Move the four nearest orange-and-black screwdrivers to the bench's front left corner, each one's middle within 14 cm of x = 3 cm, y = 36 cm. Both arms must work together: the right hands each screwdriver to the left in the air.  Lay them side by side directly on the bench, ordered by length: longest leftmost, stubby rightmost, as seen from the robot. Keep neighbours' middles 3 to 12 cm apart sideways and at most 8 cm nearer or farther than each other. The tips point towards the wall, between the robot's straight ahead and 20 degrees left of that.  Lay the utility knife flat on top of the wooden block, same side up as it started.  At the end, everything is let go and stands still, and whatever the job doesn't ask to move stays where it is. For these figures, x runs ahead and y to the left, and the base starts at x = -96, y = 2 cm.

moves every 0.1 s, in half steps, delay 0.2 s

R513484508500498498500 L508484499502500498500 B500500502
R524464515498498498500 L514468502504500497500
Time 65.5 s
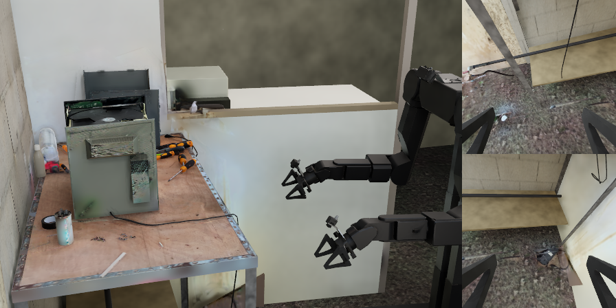C520 R556726765415553500492487599099e672703784 L573725629417552479486517598099e690703638

R543428531498496498500 L522430501504500498500
R559412547498496496500 L535414494504500497500
R560396554500496500500 L539406491506502497500
R558394549500496500500 L539406493506502497500
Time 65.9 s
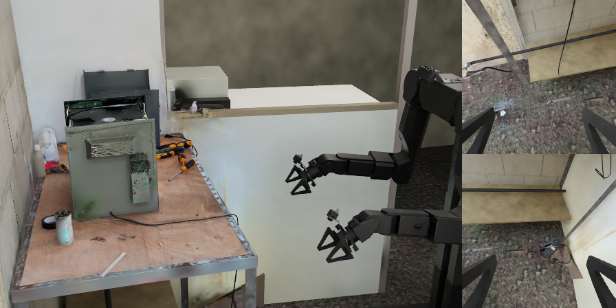C520 R562720767419559496487489599099e676703788 L576718630420557481488515598099e691702637

R559394545500496500500 L539404493504500497500
R561396546500496500500 L539404497504500497500
R563398544500494498500 L535402496504500498500
R561398546500494498500 L531398494504500500500
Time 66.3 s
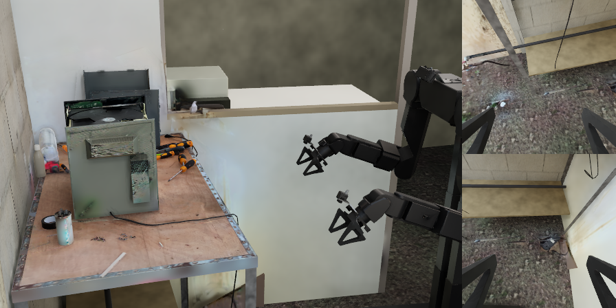C520 R573705775423563493484492598099e682700797 L583704629424563485490511599099e693701634

R561400546500496498500 L527390493504500502500
R561402546502496498500 L527390493504502500500
R563402542502496498500e521438593 L529394493506502501500e464472445
R563402546502496498500e523420606 L527394489504500500500e481392324
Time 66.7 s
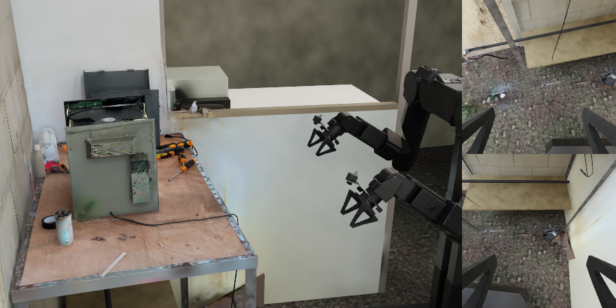C520 R587686784429569486478497598099e686693810 L592687629429570490492507599099e691697626

R565406544506492497500 L531396492500500498500
R561406542502496496500 L540400489487508492500
R549424532502498498500e530420572 L528418503494508497500
R537442529506498501500e532418566 L521444513498506500500
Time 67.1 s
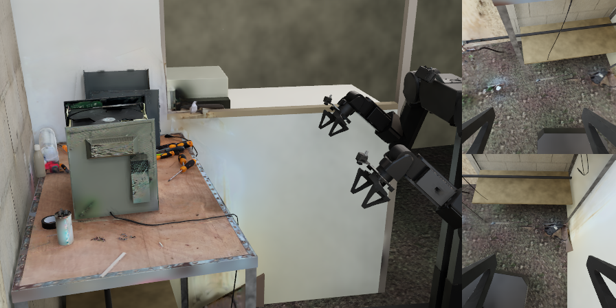C520 R599668792434572482474501597099e690681826 L599668626433573493489499599099e686678599

R525474513504496499500 L512476514
R509488505 L503486506
R504500497 L500496504
R504500497 L500498504
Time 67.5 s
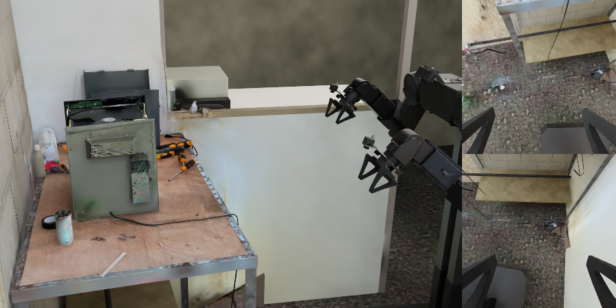C520 R605659796435573482473500596099e693669836 L602659626433574493491501600099e684657584

R504500497 L500498504
R504502497 L500498504
R504500497 L500496504
R502500496 L500496504
hold
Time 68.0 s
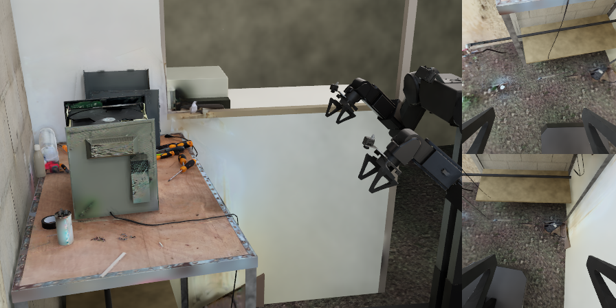C520 R605659796434573482473500596099e694669836 L602659626433574493491501600099e684657584

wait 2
B505499501
B510498502
B515497502
B519496503
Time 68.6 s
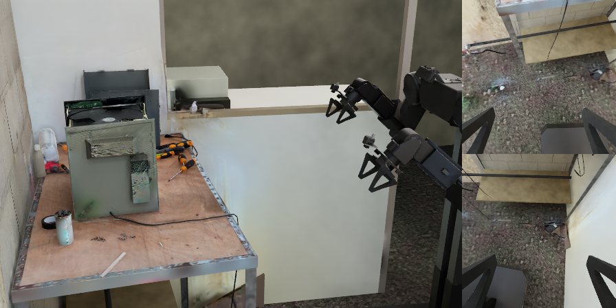C520 R605659796434573481472500596099e694669836 L602658627433574494492501600099e683657584

B520496503
B521495503
B520495503
B520495503
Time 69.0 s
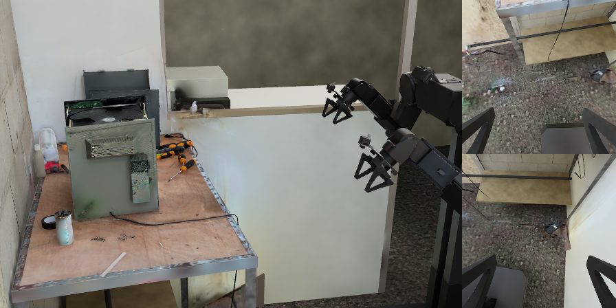C520 R602659795434573481472500596099e690669836 L599658626433574493491501600099e681657584

B520495503
B520495503
B521496503
B521496503
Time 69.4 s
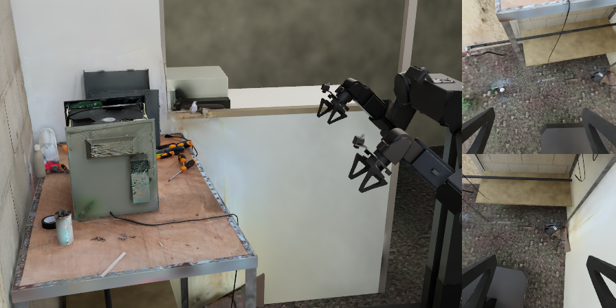C520 R596659795434573481471500596099e684669836 L595658626433574493491501600099e676657584

B521496503
B521495503
B520495503
B520495503
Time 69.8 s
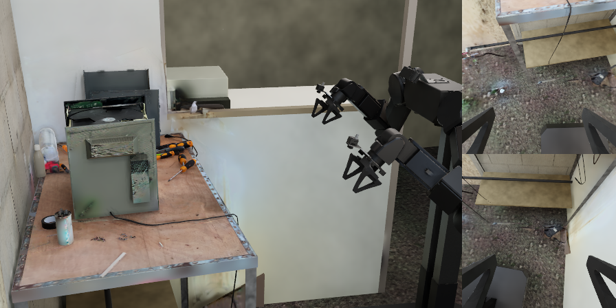C520 R590659794435573480471500596099e678669836 L590658625433574493490501599099e672657584

B520495503
B520495503
B521495504
B521495504
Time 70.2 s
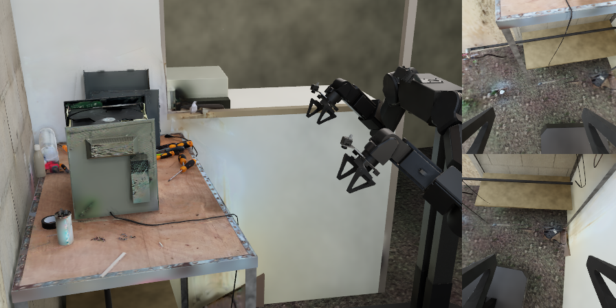C520 R585659794435573480470500595099e672669836 L585658625433574492489501599099e668657584

B521495503
B520496503
B520496503
B520496503
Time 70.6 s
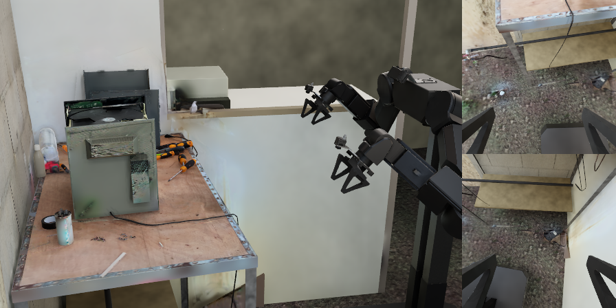C520 R579659793435573479469500595099e666669836 L581658624433574492489501599099e663657584

B520495503
B520495503
B521495503
B521495503
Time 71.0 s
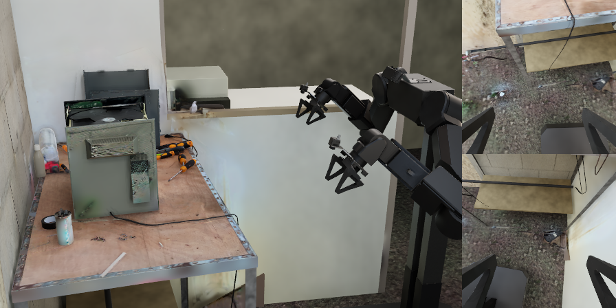C520 R574659793435573479469500595099e660669836 L576658623433574491488501599099e659657583

B521495503
B521495503
B520495503
B520495503
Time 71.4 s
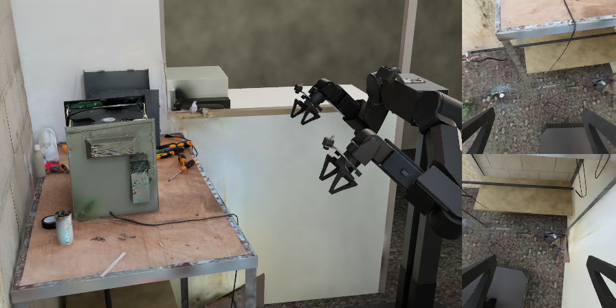C520 R569659792435573479468500595099e655669836 L572658623433574491487501599099e656657583

B520495504
B520496504
B520496503
B520496503
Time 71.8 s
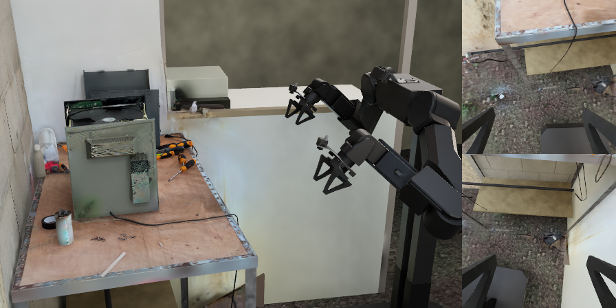C520 R562659792435573478468500595099e649669836 L567658622433574490487501599099e651657583

B520495503
B520495503
B521495503
B521495503
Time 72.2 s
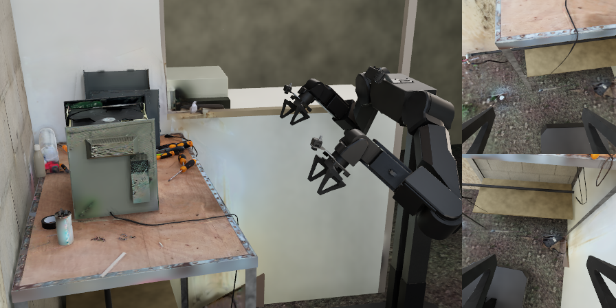C520 R557659791435573478467500594099e643669836 L563658621433574490486501599099e647657583

B521495503
B521495503
B520495503
B520495503
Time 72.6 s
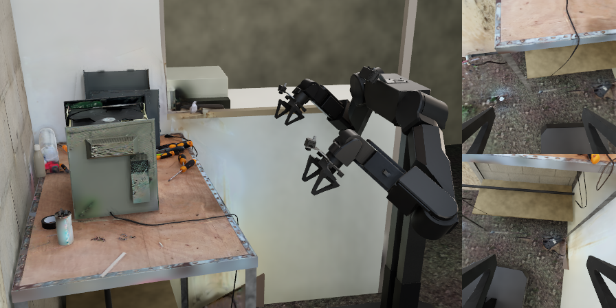C520 R551659790436573477466500594099e637669835 L559658621433574490485501599099e643657583

B520495503
B520495503
B520496503
B520496503
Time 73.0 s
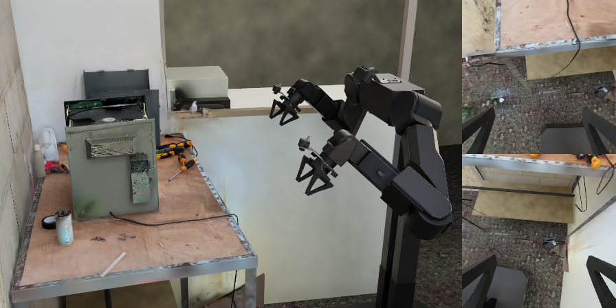C520 R547659789436573477466500594099e632669835 L555658620434574489485501599099e639657583

B520496504
B521495504
B521495503
B521495503
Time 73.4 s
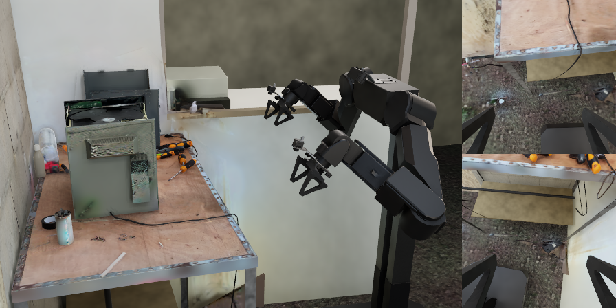C520 R541659788436573476465500594099e626669835 L550658619434574489484501599099e634657583

B521495503
B520495503
B520495503
B520495503
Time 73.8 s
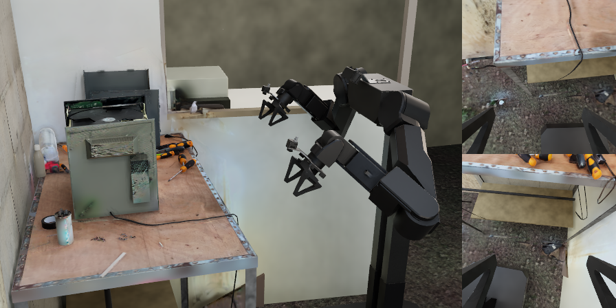C520 R535659787436573476465500594099e620669835 L545658619434574488484501599099e630657582

B520495503
B520495503
B520495503
B520495503
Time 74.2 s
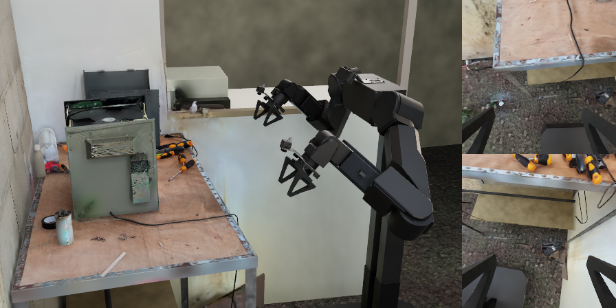C520 R530659787436573476464500593099e615669834 L542658618434574488483501599099e627657582

B520495503
B521496503
B521496503
B521496503
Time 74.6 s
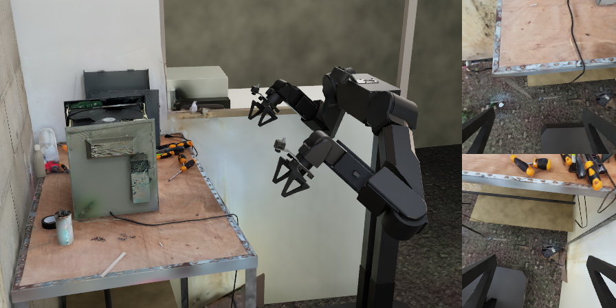C520 R524659786436573475463500593099e609669834 L537658617434574487482501598099e622657582

B520495504
B520495504
B520495503
B520495503
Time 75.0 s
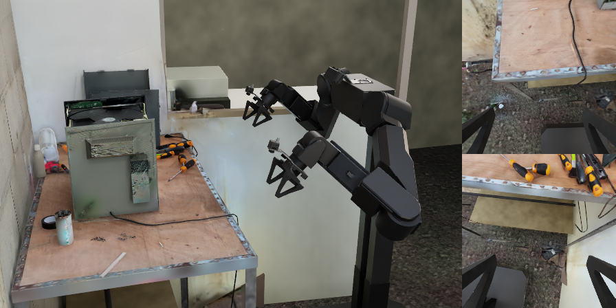C520 R519659785436573475463500593099e603669833 L532658616434574487482501598099e618657581

B520495503
B520495503
B520495503
B520495503
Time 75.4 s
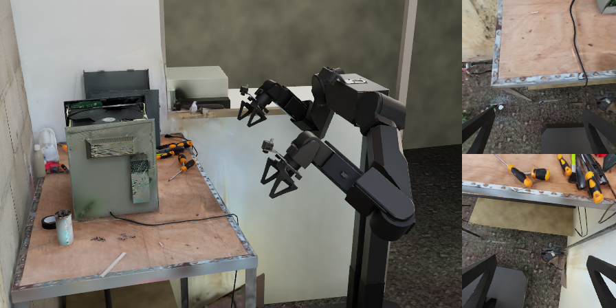C520 R513659784437573474462500593099e597669833 L528658615434574487481501598099e614657581

B521495503
B521495504
B521495503
B521495503
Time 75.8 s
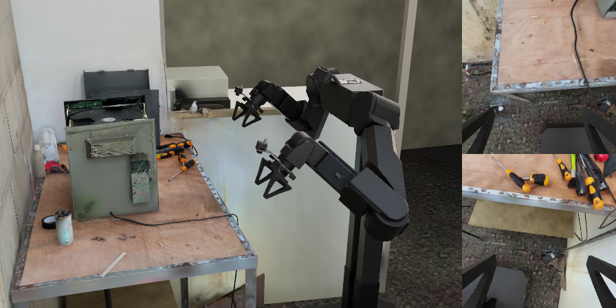C520 R508659783437573474462500592099e591669833 L524658614434574486480501598099e609657581

B520495503
B520495503
B520496503
B520496503
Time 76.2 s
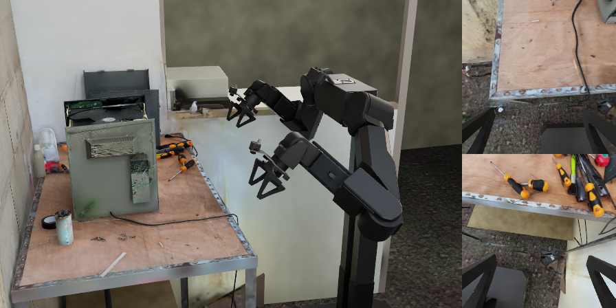C520 R503659782437573474461500592099e586669832 L520658613434574486480501598099e606657580

B520496503
B520495504
B520495504
B520495503
